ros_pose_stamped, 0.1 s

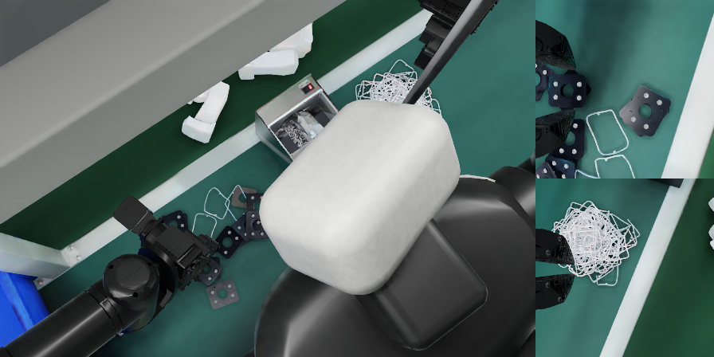R 287 -410 115, 0 0 -100, 39 -92 0, 11. L 220 169 23, -4 -3 -100, 28 -96 2, 51. Camera 73 110 1128, 19 -13 -97, -57 -82 0
right_pose: {position: {x: 0.2867, y: -0.4096, z: 0.1151}, orientation: {x: 0.980, y: 0.197, z: 0.000, w: 0.001}}
right_gripper: {position: 0.0110}
left_pose: {position: {x: 0.2197, y: 0.1687, z: 0.0233}, orientation: {x: 0.990, y: 0.139, z: -0.020, w: 0.013}}
left_gripper: {position: 0.0512}

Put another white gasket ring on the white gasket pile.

right_pose: {position: {x: 0.2868, y: -0.4095, z: 0.1149}, orientation: {x: 0.980, y: 0.197, z: 0.001, w: 0.001}}
right_gripper: {position: 0.0107}
left_pose: {position: {x: 0.2186, y: 0.1821, z: 0.0478}, orientation: {x: 0.990, y: 0.138, z: -0.018, w: 0.015}}
